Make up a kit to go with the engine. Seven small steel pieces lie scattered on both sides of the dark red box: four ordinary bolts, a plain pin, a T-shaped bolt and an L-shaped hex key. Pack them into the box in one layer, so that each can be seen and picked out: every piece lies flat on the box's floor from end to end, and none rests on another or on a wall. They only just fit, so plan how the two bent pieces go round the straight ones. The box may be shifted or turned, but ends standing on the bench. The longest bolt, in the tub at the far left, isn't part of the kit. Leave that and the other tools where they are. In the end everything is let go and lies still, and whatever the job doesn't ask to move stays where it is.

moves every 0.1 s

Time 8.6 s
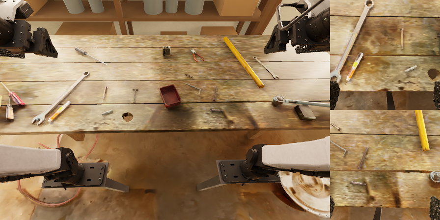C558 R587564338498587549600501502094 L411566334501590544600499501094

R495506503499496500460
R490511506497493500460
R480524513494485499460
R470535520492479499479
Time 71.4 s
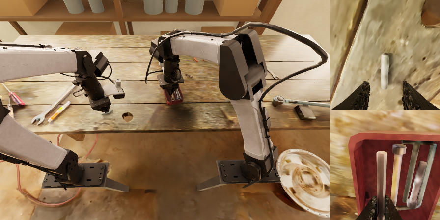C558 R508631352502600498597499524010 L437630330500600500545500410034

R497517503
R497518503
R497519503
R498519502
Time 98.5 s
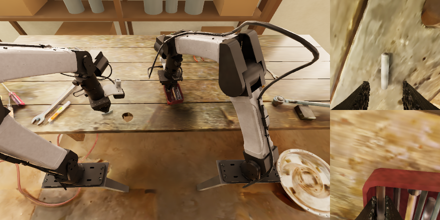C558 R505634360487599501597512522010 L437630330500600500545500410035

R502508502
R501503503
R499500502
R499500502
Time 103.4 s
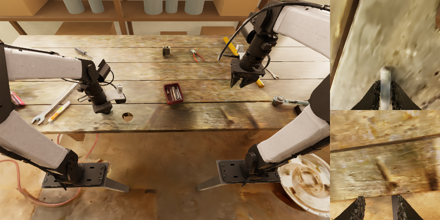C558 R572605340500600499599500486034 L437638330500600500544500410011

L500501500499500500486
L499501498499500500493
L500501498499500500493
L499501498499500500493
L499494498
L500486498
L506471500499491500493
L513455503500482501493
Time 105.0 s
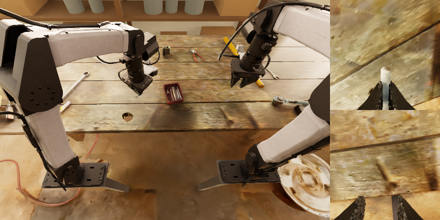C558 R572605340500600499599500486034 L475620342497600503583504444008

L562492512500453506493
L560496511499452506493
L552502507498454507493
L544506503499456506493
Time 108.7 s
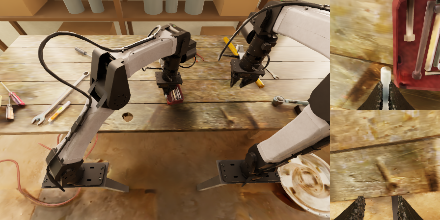C558 R572605341500600499599500486034 L503624347489599496598512514008

L515508503499494495493
L507515496496495499493
L506516496496496499493
L506514497496497499493
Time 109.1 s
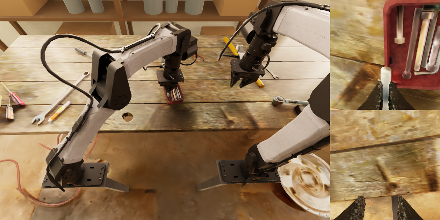C558 R572605341500600499599500486034 L505623348491600497598510517008

L506514497496497499493
L505513497497498499493
L504507499
L504500501
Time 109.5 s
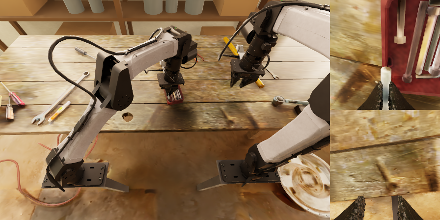C558 R572605341500600499599500486034 L505627347491599493598511519008

L503499501
L503499502
L502499502
L502499502
L502499502
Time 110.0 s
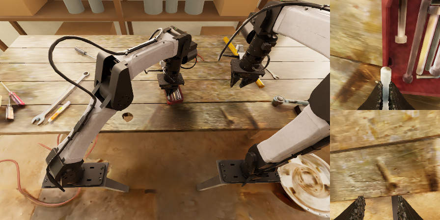C558 R572605341500600499599500486034 L505627346490599492598511519008

L503498503
L504497503
L504497504
L504497504
L504497504
L504497504
L504497504
L504497504
L504497504
L504497504
L504498504
L504498504
L504498504
L505496505503500498493
L506494506503501497493
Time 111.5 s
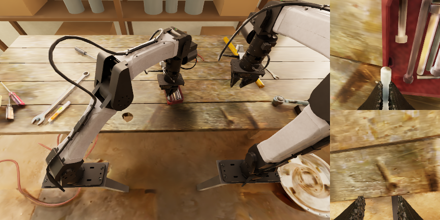C558 R572605341500600499599500486034 L505627346490599492598511519008

L510493510505502496493
L513493513506502495493
L513497512505503495493
L510505510503503497493
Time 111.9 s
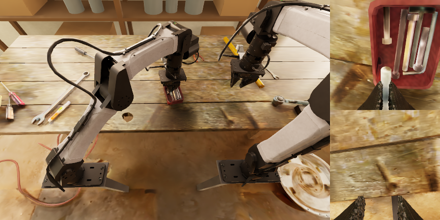C558 R572605341500600499599500486034 L508623349495600498598505519008

L506511507501503499493
L505513506
L504514505
L504515504
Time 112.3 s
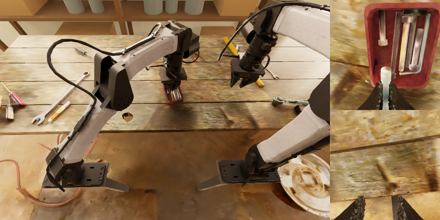C558 R572605341500600499599500486034 L509622350497600499598503518008

L503515504
L503515503
L503515503
L503515503
L502514503
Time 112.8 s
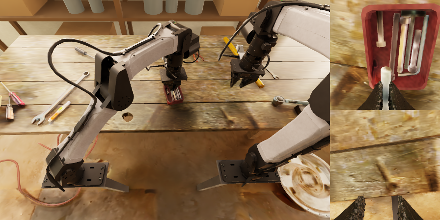C558 R572605341500600499599500486034 L509624350497600499598503517008

L501513502
L501508501
hold
hold
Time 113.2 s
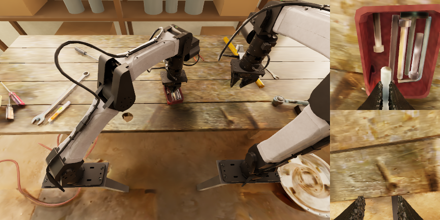C558 R572605341500600499599500486034 L510626351496600499599504516008

hold
L499501500502499499493
L499504500503499497493
L497507498502497499493
L500497501502496499493
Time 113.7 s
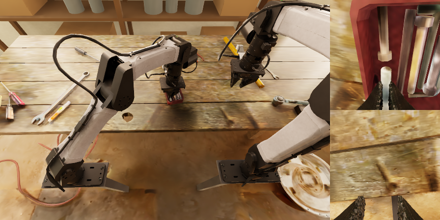C558 R572605341500600499599500486034 L508634349493600495598507516008

L504487505504495497493
L502487504504495497493
L499492501502495499493
L498493500502495499493
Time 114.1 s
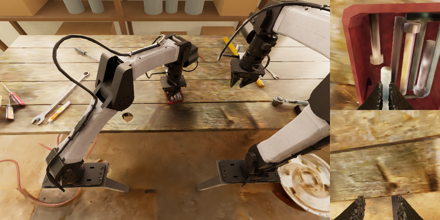C558 R572605341500600499599500486034 L510633350496600498598504518008

L497492499501496500493
L496492498501496500493
L496490498501496500493
L496490498501496500493
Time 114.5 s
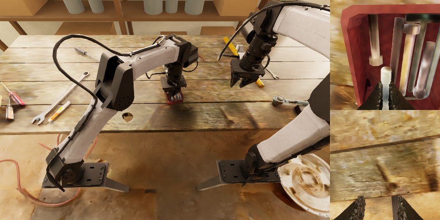C558 R572605341500600499599500486034 L510634350496600498598505518008

L496490498501496500493
L497489499501497500493
L498489500
L499490500
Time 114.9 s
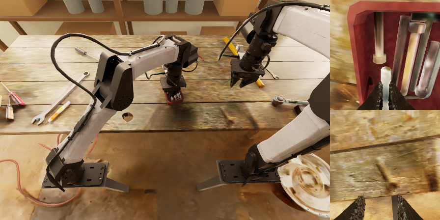C558 R572605341500600499599500486034 L509633350496600498598505521008

L498492500
L498495500
L497499499
L497502499
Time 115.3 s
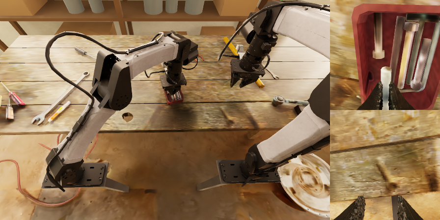C558 R572605341500600499599500486034 L510631350497600499598503522008

L497503499
L497503499
L498503499
L498503500
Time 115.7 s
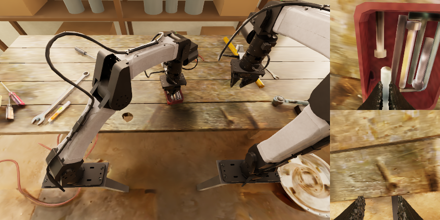C558 R572605341500600499599500486034 L509631350497600499598503522008

L499503500
L499502500
L499502501
L500502501
L500502501
L500502501
L501502501
L501502501
L501502501
L501505500
L500508500
L499511499
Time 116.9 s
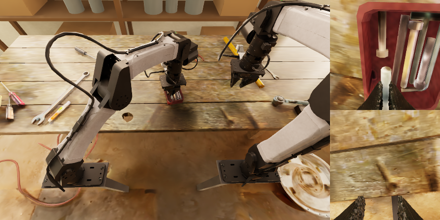C558 R572605341500600499599500486034 L509631350496600498598505522008

L498514499
L500511500
L502507502
L502505503503501497493
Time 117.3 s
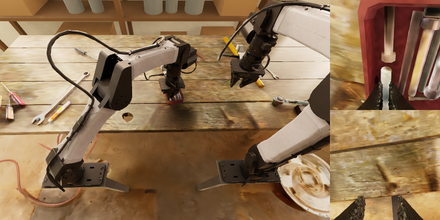C558 R572605341500600499599500486034 L508634348494600496597507522008

L501505502502500497493
L503501503503501497493
L504498503503501496493
L504498502503501497493
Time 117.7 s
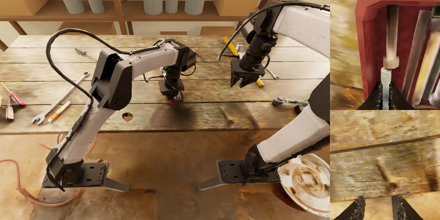C558 R572605341500600499599500486034 L507637348493600496597507521008

L504498503503501497493
L504498503502501497493
L504498503502500497493
L504498503502501497493
L504498502502501497493
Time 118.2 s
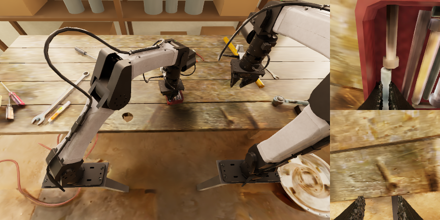C558 R572605341500600499599500486034 L507637348494600497597507521008

L504498503502501497493
L504498502
L503498502
L502498501
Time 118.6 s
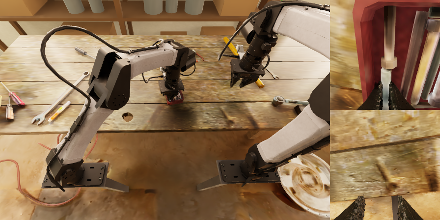C558 R572605341500600499599500486034 L507637348495600498598505521008

L501498501
hold
L500498499
L499498498
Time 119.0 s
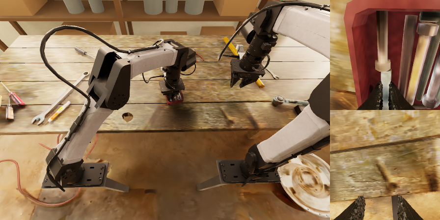C558 R572605341500600499599500486034 L508637349496600499598504521008

L499498497
L499498498
L499499498
L499498498
L499498498
L499498498
L499499498
L499499498
L499499498
L500499499
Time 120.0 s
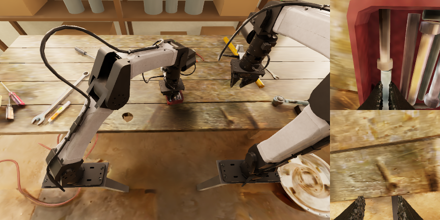C558 R572605341500600499599500486034 L508637349496600499598504521008

hold
hold
hold
hold
L501499501500499500514
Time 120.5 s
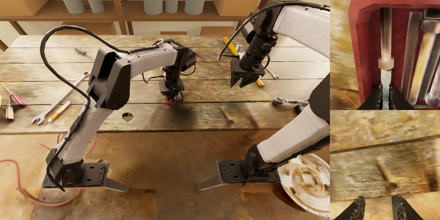C558 R572605341500600499599500486034 L508637349496600498598505521009

L501499501500499500505
hold
hold
L500502500
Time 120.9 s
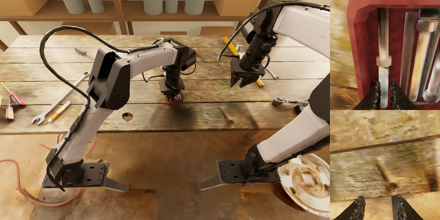C558 R572605341500600499599500486034 L508636349496600498598504521013

L500502500
L500502500
L499499500
L499497499
L499492499
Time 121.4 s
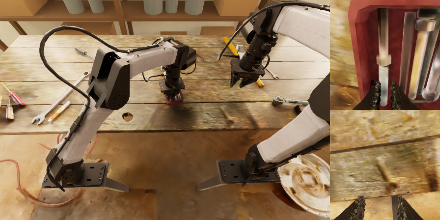C558 R572605341500600499599500486034 L508635349496600498598504521013

L499487498
L498481499
L497477498
L498470496505504502500
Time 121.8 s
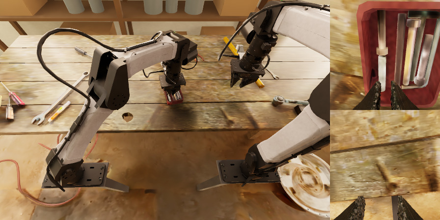C558 R572605341500600499599500486034 L509629349498600500598502521013

L499465493510507503500
L501465490518513503500
L504465488525518503500
L507473493526519501538
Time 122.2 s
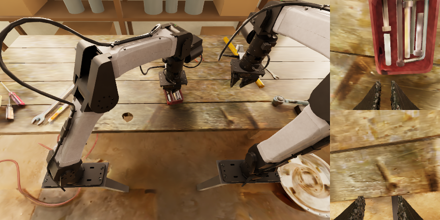C558 R572605341500600499599500486034 L508618343496599512599503510021

L512480505526517499538
L511490514521512499520
L508497516517508500500
L505500515512505500500
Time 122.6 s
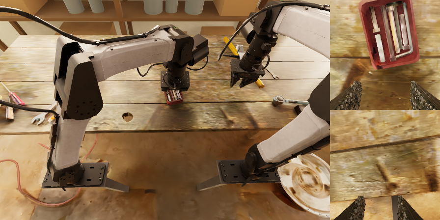C558 R572605341500600499599500486034 L510614342499597526600501500050

L503500512509504500500
L503498510508503499500
L503498509507503500500
L502499508507502500500
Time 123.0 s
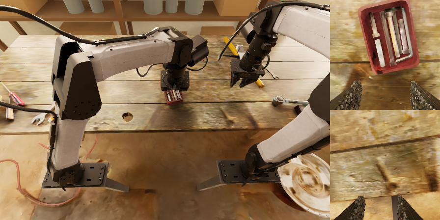C558 R572605341500600499599500486034 L510614343500596530600501498050

L503499507505502500500
L502499504504501500500
L502499502
hold
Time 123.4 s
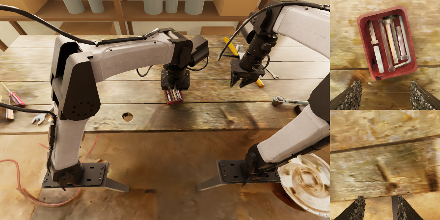C558 R572605341500600499599500486035 L511614345500594534600501497050

hold
hold
hold
hold
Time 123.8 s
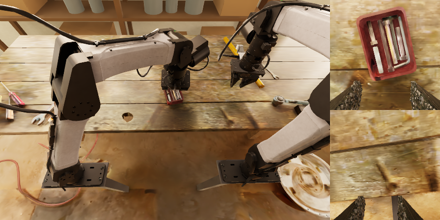C558 R572605341500600499599500486035 L511614345500594534600501497050

hold
hold
hold
hold
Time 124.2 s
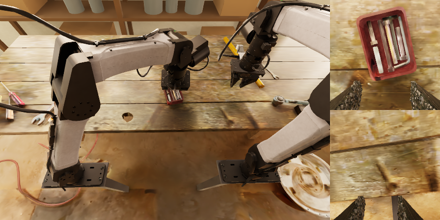C558 R572605341500600499599500486035 L511614345500594534600501497050

hold
hold
hold
hold
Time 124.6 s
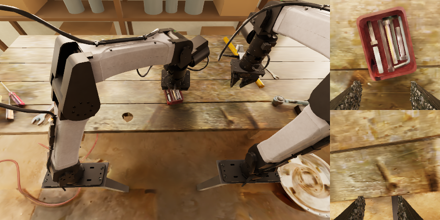C558 R572605341500600499599500486035 L511614345500594534600501497050

done
